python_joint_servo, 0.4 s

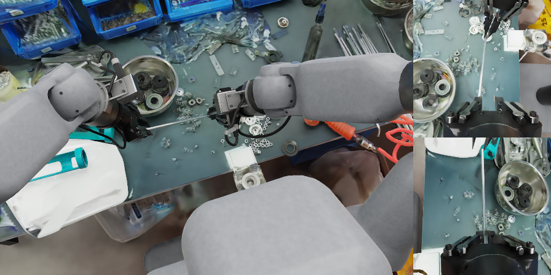R joints -88 -63 45 126 83 -8 -13, 413 -95 135, 30 35 -89, 95 -6 30, 5. L joints 92 64 -59 -110 -91 21 41, 403 57 181, 1 -35 -94, -100 -5 0, 21. Camera 59 27 1076, 30 -10 -95, -31 -95 0
right.servo_j([-1.536, -1.100, 0.793, 2.194, 1.455, -0.148, -0.227])
right.gripper.move(0.005)
left.servo_j([1.608, 1.120, -1.034, -1.918, -1.583, 0.372, 0.715])
left.gripper.move(0.021)

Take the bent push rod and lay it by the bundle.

right.servo_j([-1.298, -0.899, 0.463, 2.250, 1.487, -0.179, -0.242])
right.gripper.move(0.000)
left.servo_j([1.367, 0.824, -0.708, -2.032, -1.389, 0.286, 0.810])
left.gripper.move(0.042)
